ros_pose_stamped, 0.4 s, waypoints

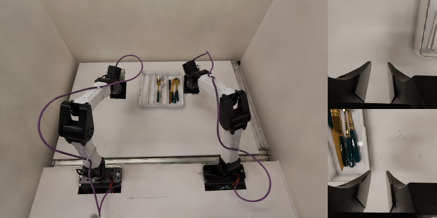R 439 -169 105, 50 -6 -86, -9 -100 1, 29. L 413 230 108, 52 -3 -86, -5 -100 0, 30. Camera -186 10 954, 52 -2 -86, -3 -100 1
right_pose: {position: {x: 0.4390, y: -0.1687, z: 0.1052}, orientation: {x: 0.964, y: -0.042, z: 0.263, w: 0.017}}
right_gripper: {position: 0.0294}
left_pose: {position: {x: 0.4130, y: 0.2297, z: 0.1078}, orientation: {x: 0.963, y: -0.023, z: 0.268, w: 0.007}}
left_gripper: {position: 0.0298}

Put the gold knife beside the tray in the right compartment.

right_pose: {position: {x: 0.4267, y: -0.1949, z: 0.1084}, orientation: {x: 0.963, y: -0.026, z: 0.267, w: 0.002}}
right_gripper: {position: 0.0300}
left_pose: {position: {x: 0.4128, y: 0.2297, z: 0.1078}, orientation: {x: 0.963, y: -0.024, z: 0.268, w: 0.007}}
left_gripper: {position: 0.0301}
